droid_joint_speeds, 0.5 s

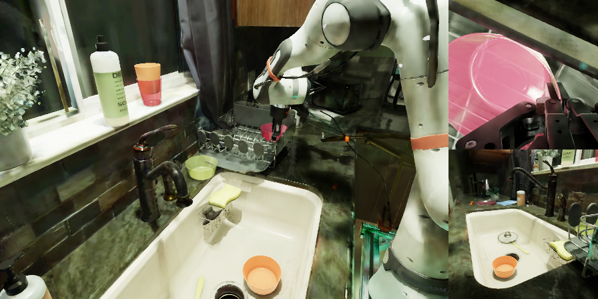R joints -6 24 -37 -118 22 150 -80, 471 -451 78, 15 -21 -97, -34 91 -25, 4. Camera 180 533 521, 42 -79 -45, -88 -47 0

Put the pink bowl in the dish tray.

[0.02, -0.02, -0.02, -0.02, -0.02, 0.00, 0.01, 0.76]
